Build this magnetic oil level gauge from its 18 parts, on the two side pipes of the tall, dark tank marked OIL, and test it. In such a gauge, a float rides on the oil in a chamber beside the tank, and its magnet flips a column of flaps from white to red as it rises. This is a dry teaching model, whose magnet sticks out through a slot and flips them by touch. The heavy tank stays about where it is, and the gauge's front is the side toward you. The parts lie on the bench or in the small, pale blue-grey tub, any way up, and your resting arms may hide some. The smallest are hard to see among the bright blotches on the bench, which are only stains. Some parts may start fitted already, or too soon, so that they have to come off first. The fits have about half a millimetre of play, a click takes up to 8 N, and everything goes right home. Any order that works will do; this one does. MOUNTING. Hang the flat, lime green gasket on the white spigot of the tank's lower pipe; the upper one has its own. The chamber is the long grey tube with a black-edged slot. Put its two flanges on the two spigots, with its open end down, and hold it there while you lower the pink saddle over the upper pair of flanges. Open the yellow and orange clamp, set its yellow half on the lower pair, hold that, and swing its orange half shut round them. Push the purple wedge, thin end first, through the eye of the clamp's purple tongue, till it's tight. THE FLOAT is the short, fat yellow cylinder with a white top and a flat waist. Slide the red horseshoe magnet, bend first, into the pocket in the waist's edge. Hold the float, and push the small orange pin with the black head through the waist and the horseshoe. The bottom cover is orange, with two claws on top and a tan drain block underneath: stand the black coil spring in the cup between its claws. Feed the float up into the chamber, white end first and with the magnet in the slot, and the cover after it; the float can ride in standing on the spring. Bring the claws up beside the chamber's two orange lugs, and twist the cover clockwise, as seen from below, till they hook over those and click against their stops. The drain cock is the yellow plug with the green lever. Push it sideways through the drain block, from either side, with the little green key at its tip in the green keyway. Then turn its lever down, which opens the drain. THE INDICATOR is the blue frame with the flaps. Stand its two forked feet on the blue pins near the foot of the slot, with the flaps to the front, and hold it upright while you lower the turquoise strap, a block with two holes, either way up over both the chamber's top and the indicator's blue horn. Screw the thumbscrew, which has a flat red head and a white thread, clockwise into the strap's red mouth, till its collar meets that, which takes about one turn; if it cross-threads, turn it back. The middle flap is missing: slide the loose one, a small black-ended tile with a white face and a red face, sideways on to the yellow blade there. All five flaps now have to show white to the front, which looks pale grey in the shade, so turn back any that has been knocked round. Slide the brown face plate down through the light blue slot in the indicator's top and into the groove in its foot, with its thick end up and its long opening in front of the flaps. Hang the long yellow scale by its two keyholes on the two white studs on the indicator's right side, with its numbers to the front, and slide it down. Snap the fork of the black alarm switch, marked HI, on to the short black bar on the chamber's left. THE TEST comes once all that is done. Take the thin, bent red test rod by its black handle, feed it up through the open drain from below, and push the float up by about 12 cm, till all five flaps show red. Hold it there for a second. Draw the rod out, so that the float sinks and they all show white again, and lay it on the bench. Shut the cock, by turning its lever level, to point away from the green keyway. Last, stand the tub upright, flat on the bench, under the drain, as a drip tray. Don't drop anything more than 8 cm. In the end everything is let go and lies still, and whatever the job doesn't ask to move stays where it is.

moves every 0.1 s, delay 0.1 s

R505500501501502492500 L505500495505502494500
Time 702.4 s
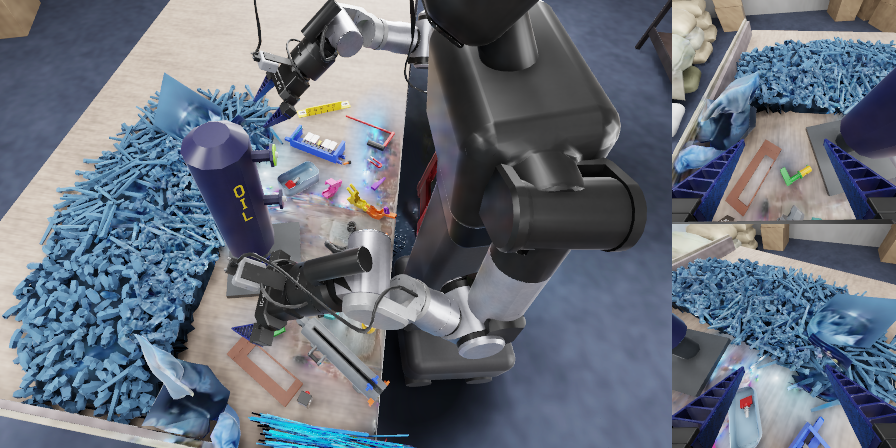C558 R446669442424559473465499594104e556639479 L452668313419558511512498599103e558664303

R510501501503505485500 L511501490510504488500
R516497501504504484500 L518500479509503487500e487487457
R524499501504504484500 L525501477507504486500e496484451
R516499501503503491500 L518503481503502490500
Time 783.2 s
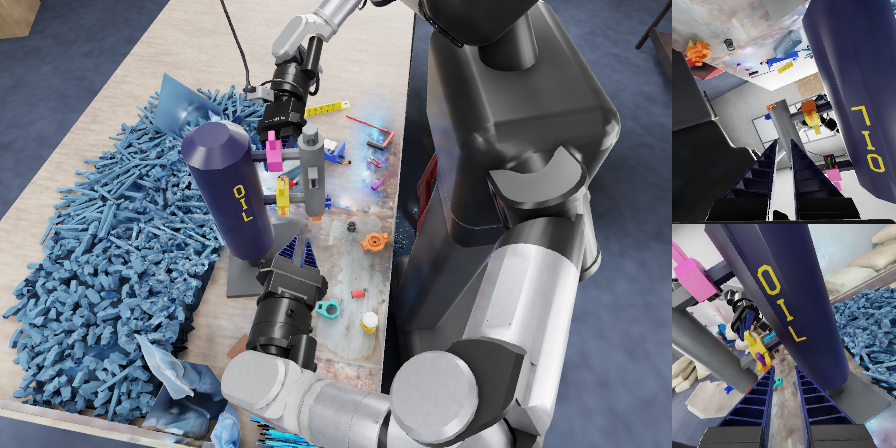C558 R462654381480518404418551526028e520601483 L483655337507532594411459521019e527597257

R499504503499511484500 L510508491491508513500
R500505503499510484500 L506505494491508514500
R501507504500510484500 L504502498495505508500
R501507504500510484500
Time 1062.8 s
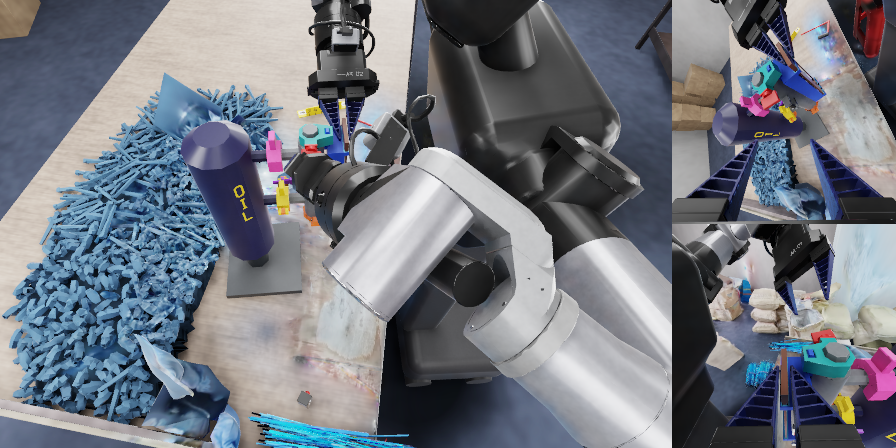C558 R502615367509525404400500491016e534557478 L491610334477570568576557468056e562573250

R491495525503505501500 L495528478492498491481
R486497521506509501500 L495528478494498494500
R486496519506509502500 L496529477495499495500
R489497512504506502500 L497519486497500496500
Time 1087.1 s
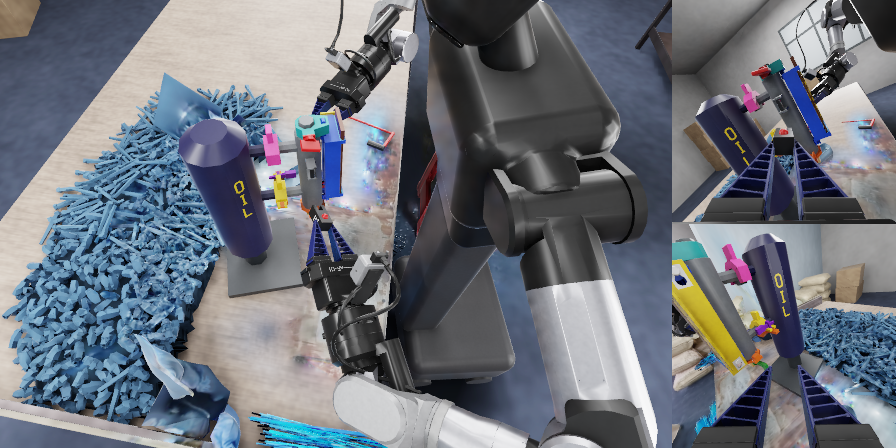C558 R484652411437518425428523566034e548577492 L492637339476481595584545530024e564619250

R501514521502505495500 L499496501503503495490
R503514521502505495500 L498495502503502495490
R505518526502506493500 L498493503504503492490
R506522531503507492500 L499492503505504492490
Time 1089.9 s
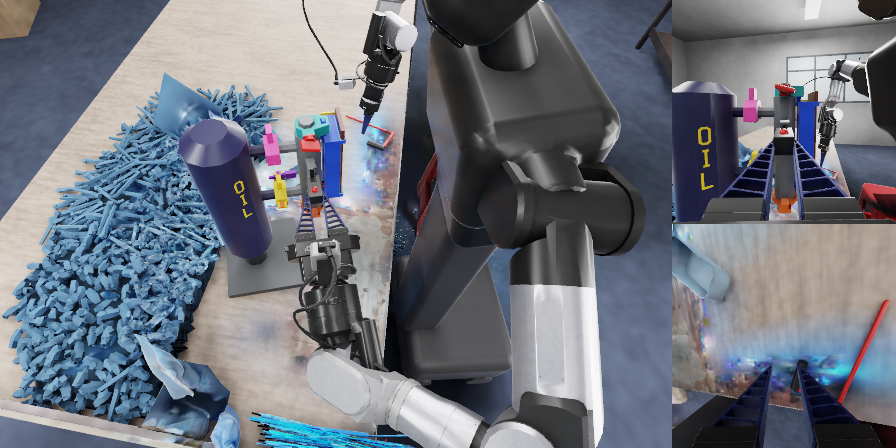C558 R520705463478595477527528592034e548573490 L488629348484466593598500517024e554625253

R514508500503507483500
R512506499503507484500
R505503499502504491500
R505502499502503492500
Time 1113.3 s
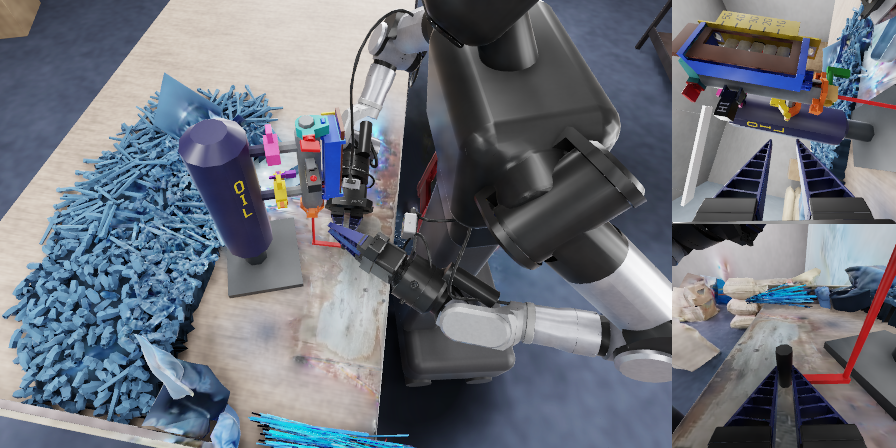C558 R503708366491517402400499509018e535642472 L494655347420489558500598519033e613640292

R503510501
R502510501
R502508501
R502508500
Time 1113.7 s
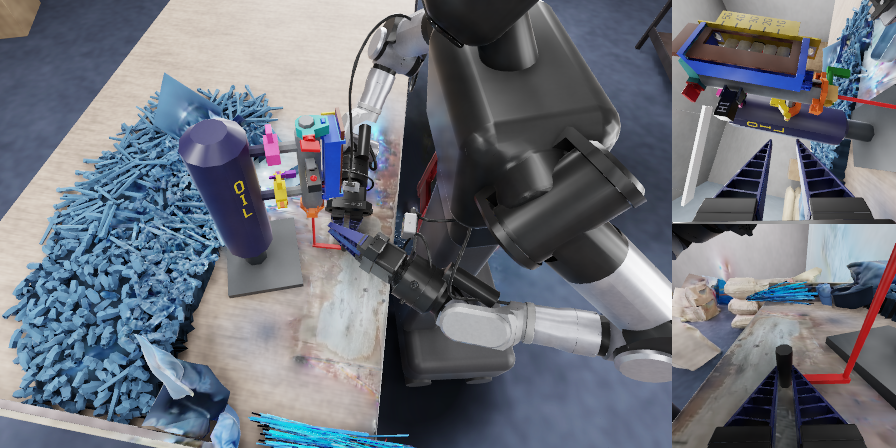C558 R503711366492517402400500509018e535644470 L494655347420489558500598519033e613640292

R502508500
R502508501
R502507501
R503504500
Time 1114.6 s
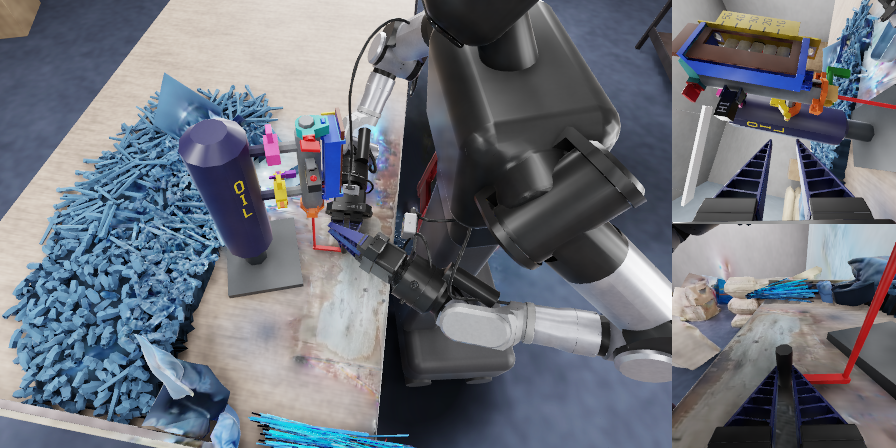C558 R503713366492517402400500508018e535645468 L494655347420489558500598519033e613640292

hold
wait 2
R511500502 L501503485
R522500504 L503506470
R517500503 L502507477
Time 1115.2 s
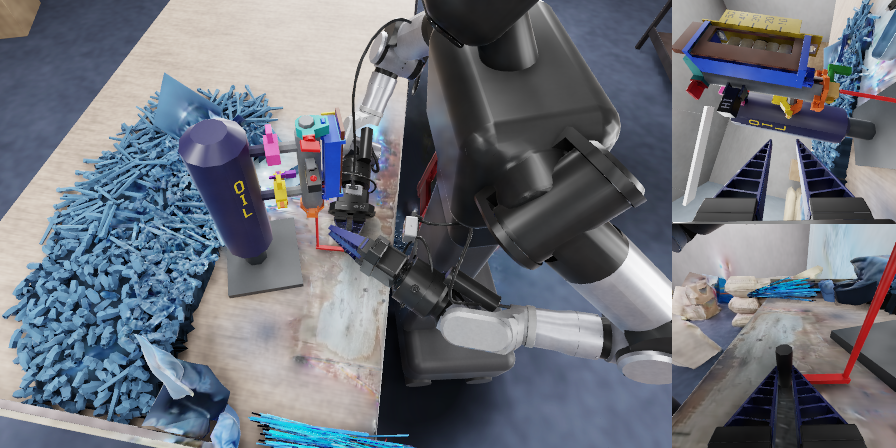C558 R508714367492517402400500508018e537644470 L495655341420488559499598519033e613639290

R510499502503500500490 L502507477
R509499503506501500490 L503506470
R512498504507501499490 L502510463
R511496506509502499490 L502509463
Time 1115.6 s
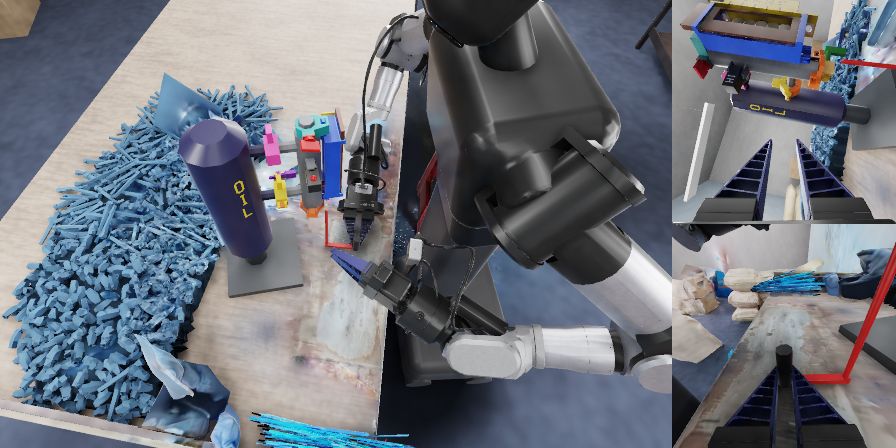C558 R513714369491525404400499509018e540641475 L496657331420488559499598519033e613636287

R508495509511503499490 L503510463
R508494510511502498490 L503509463
R507494512511502498490 L502509463
R505493515511502499490 L502509463
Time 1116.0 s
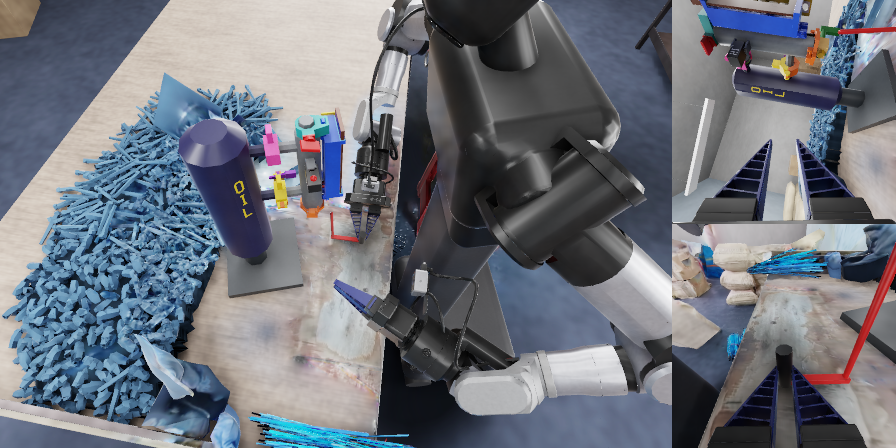C558 R515713374488541410401499513018e541633481 L498660316420488559499598519033e612635282

R505493516511502498490 L502509463
R503492520512502498490 L502508462
R503491523513501498490 L503508462
R503492520511501498490 L502507468
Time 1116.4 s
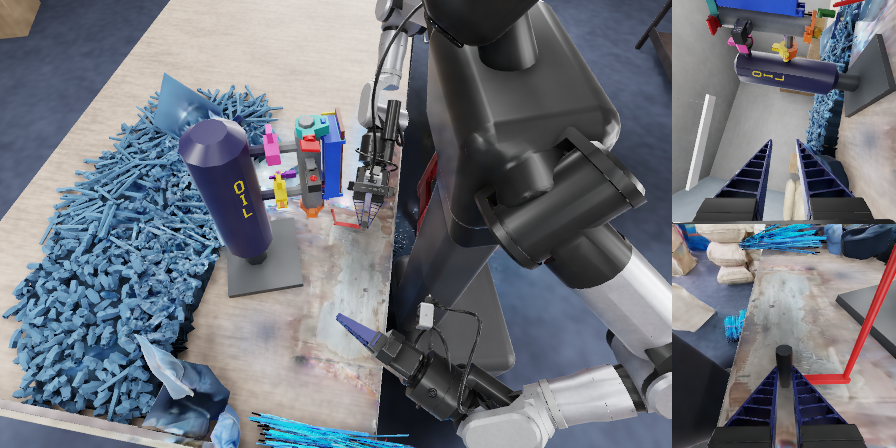C558 R516712382486556418401499516018e538623486 L499663303420488559499598519033e609634278

R502492524512501497490 L501506472
R502492531515501496490 L501505473
R500493523511500498490 L501504480
R501493522510499498490 L500502491
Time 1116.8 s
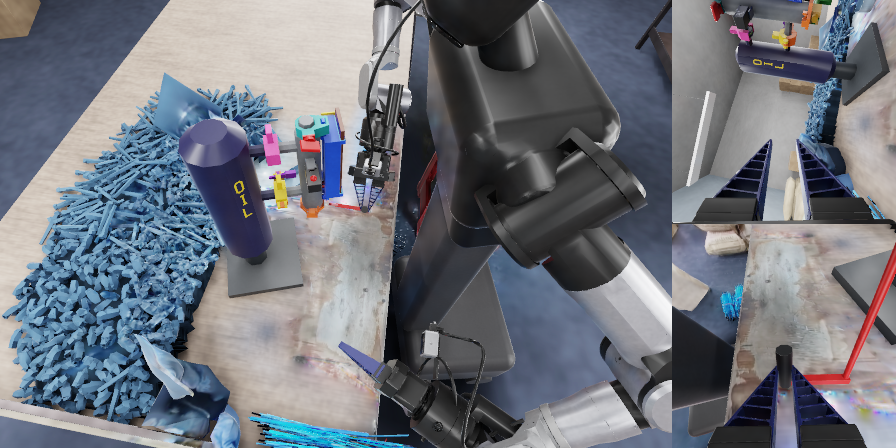C558 R517709394488572431402500517018e532609488 L500666292420489559500598518033e606634275

R501494531514499497490 L500500498
R499495525511499499490
R500495524511499498490
R501496532515498496490
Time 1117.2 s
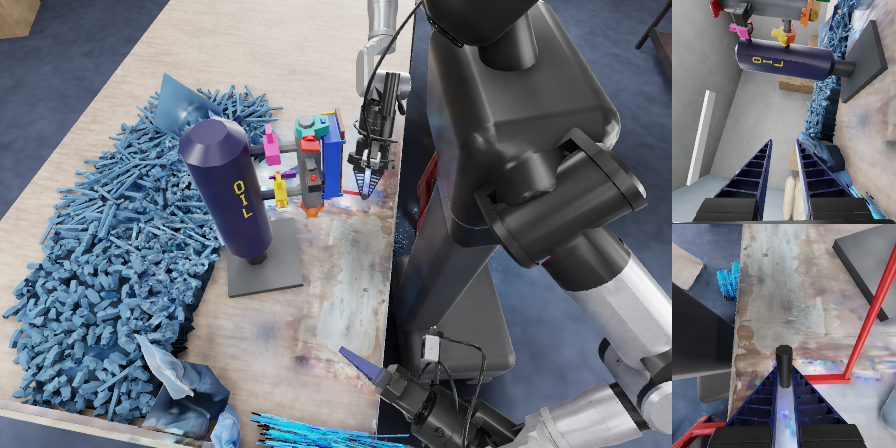C558 R518707406492583445401501517018e529599488 L500666292420489559500598518033e606634275

R498496524511498498490e505488503
R499497524511498499490e509495504
R500498531515498497490
R498498519510498498490
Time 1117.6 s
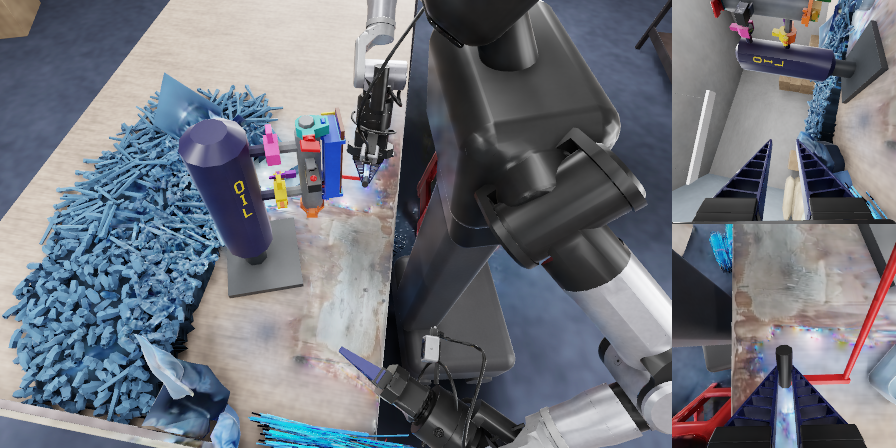C558 R518707418497593463401502513018e528594488 L500666291420489558500598519033e606634275

R498500518510497499490
R502502527515495497490e497506499
R501504526517494497490e492513496
R500506522516494497490
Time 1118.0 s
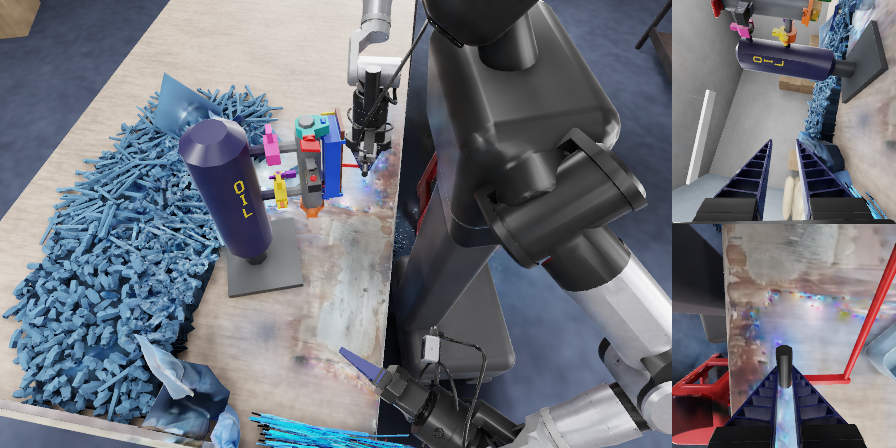C558 R518707427501598480400503509018e526594487 L500666291420489558500598519033e606634275

R500509518516494498490
R499511516517493499490
R501514510516493498490
R500514505514494499490
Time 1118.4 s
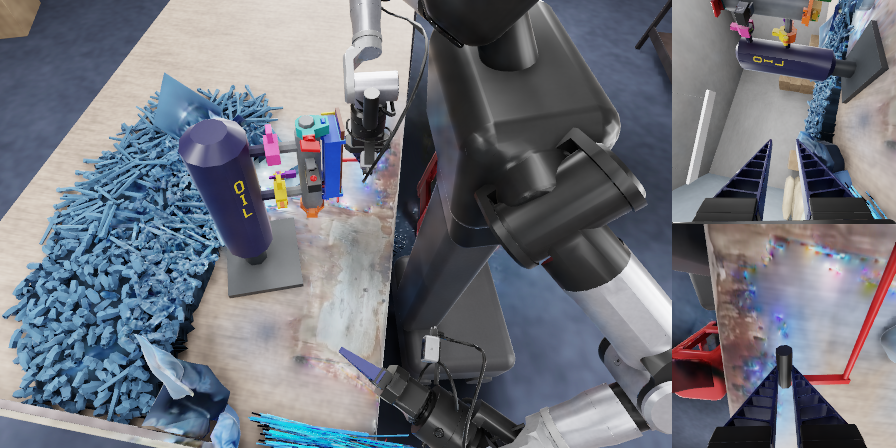C558 R519712435505600504400505500018e518603481 L500666291420489558500598519033e606634275

R499510502510495499490e488528483
R499508501505498500490e499520493
R500508500
R500507500
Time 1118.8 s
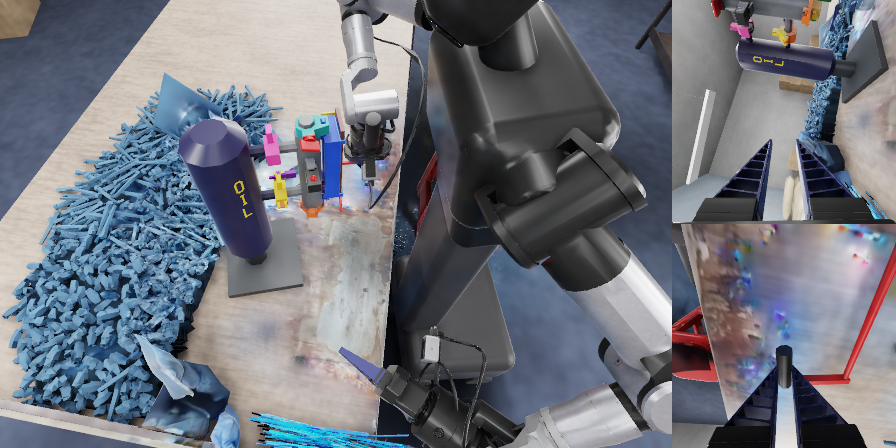C558 R519716436505598517400506496018e513612475 L500666291420489558500598519033e606634275

R500506499
R500506499
R501506500501500499490
R501506500
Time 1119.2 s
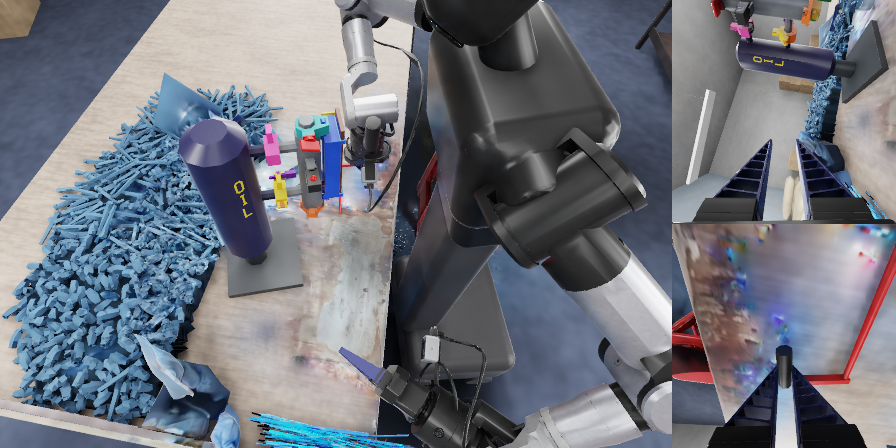C558 R519719436506598517400506496018e513614474 L500666291420489558500598519033e606634275

R500504500e504507501
Re504505502
hold
hold
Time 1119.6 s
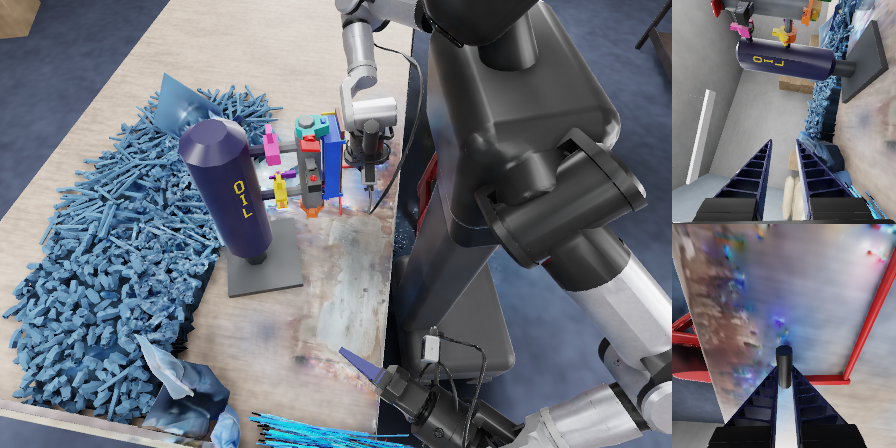C558 R519720436506598518400507496018e513616474 L500666291420489558500598519033e606634275

hold
R500500500500500500514
R500500500500500500509
R500500500500500500507
hold
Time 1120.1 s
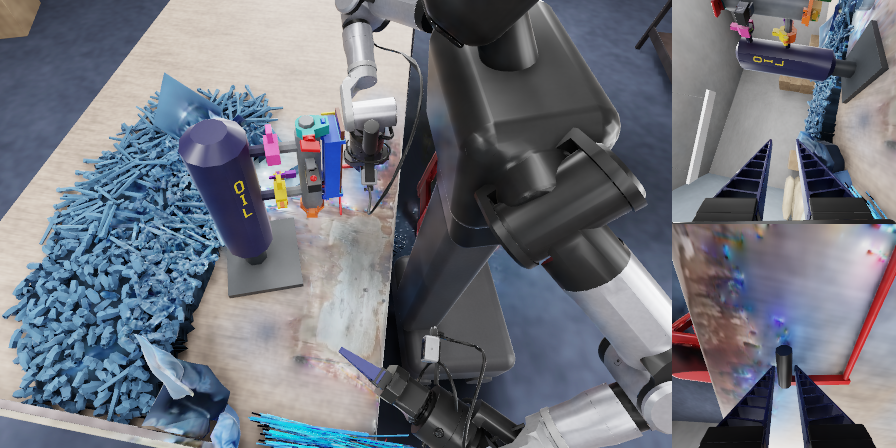C558 R519720436506598518400507496027e513615474 L500666291420489558500598519033e606634275

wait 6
R499488497
R499477495
R492481491494499503500
R489490488489499505500
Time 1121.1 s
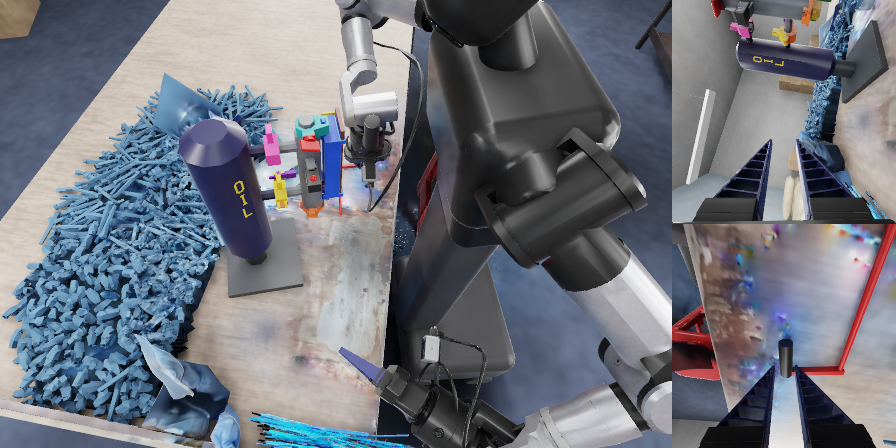C558 R518714434505599514400506495027e514612476 L500666291420489558500598519033e606634275

R487496485486499507530
R485500482484498508530
R483499482484497508518
R481497482484497508500
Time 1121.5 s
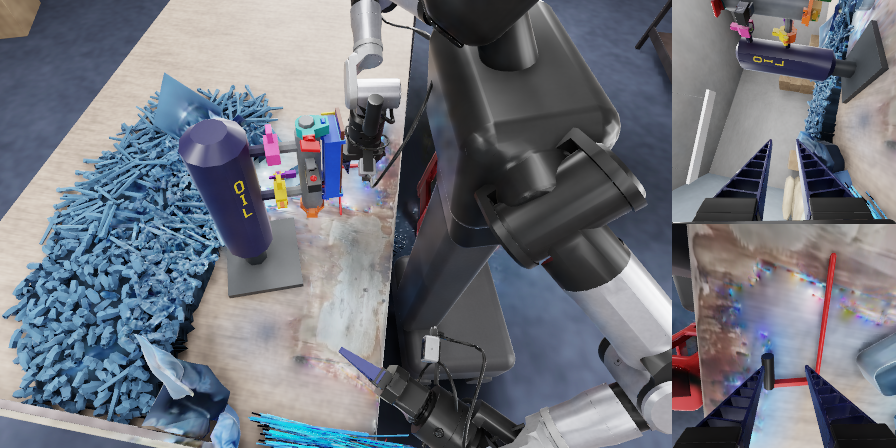C558 R511713427494599492401493492056e521606483 L500666291420489558500598519033e606634275

R479494482484496509500
R477493483485496509500
R477492483485495510500
R476490483486494511500
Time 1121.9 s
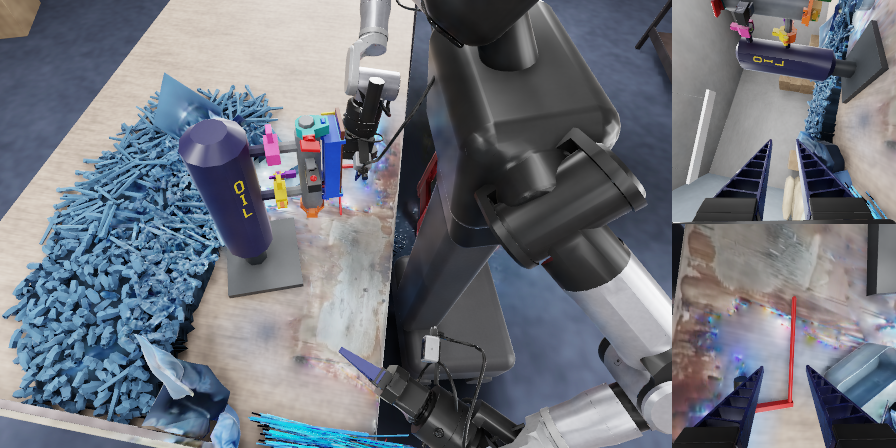C558 R502710418482593467403477488056e527601487 L500666291420489558500598519033e606634275

R477489485487494510500
R475487483487494511500
R475486485487493512500
R477485484487493511500
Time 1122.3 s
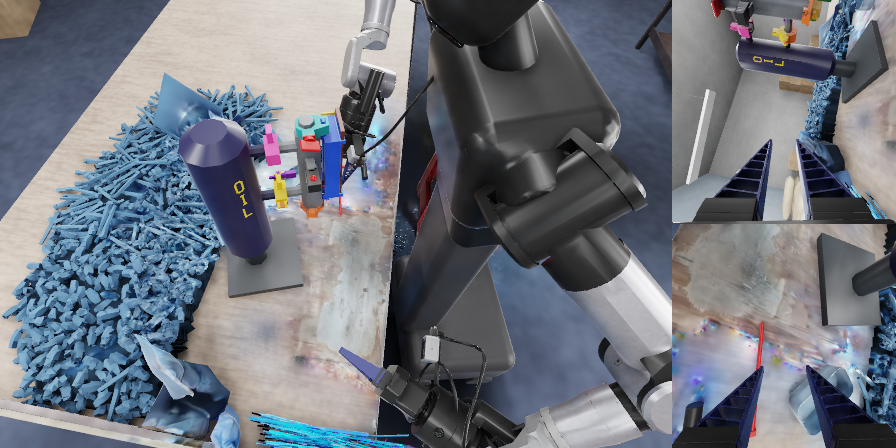C558 R492704410472580447410459485056e532600489 L500666291420489558500598519033e606634275

R477485486489493511500
R477484485489492512500
R478483485489491512500
R479483486489492512500
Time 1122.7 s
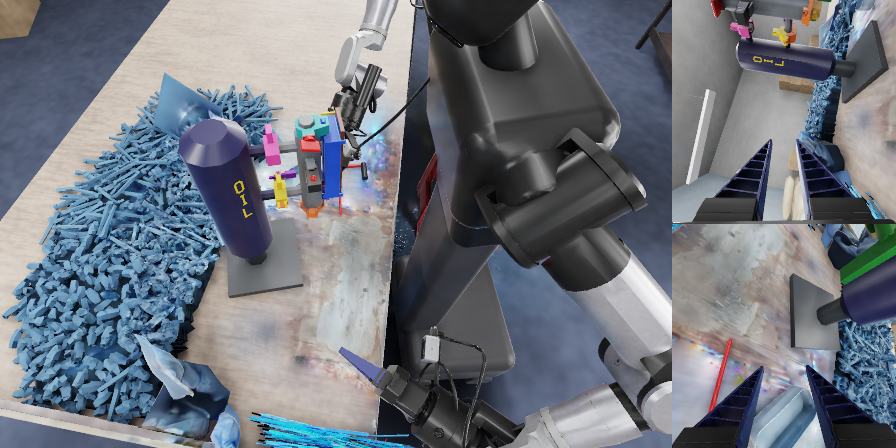C558 R483696403468564430421441483056e535604490 L500666291420489558500598519033e606634275

R480483487490491513500
R482483487490491513500
R483483488491491513500
R485483489491490513500
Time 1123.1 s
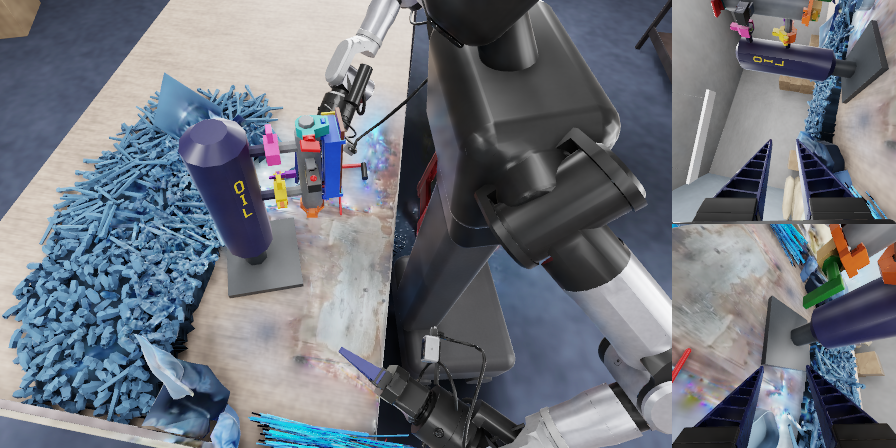C558 R477689396469547417436425482056e538611490 L500666291420489558500598519033e606634275

R487483490491490513500
R488484491492490513500
R490486491492489513500
R491486492492489513500
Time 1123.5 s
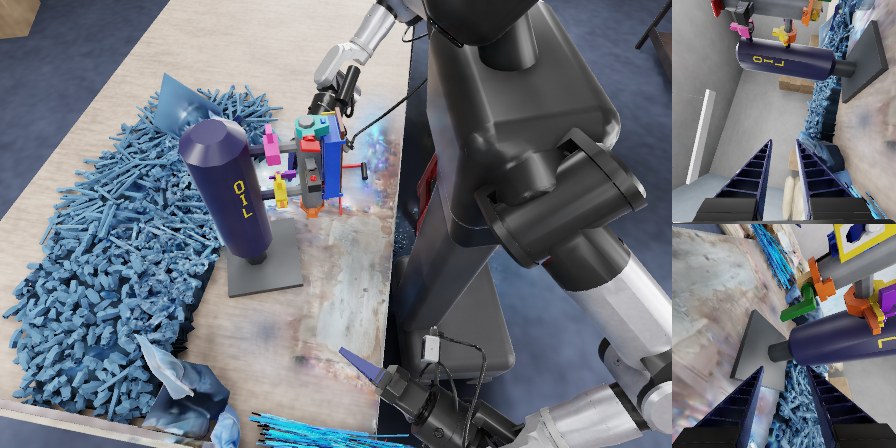C558 R473682392476530407455412484056e536619487 L500666291420489558500598519033e606634275

R494488493493489513500
R497489494493488513500
R500490496493488512500
R501491497493488512500
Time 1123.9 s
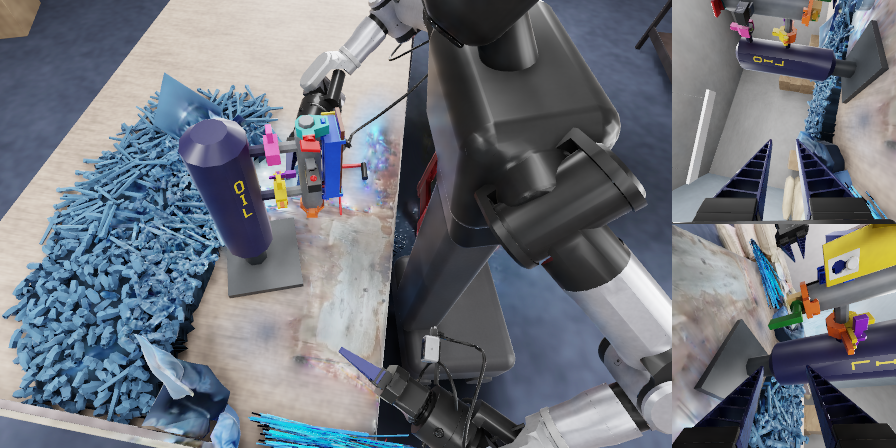C558 R473677389488517402472405487056e533625483 L500666291420489558500598519033e606634275

R505493499493487512500
R507495500494487511500
R509498503495489509500
R510500503495491507500
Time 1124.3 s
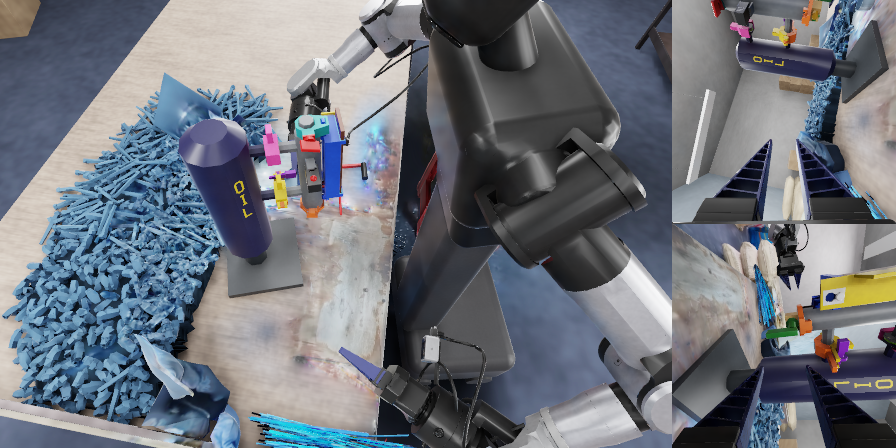C558 R477674389507505400492400494056e527631476 L500666291420489558500598519033e606634275

R510502503496492505500
R506501502498494504500
R503501499499497503500
R504500496
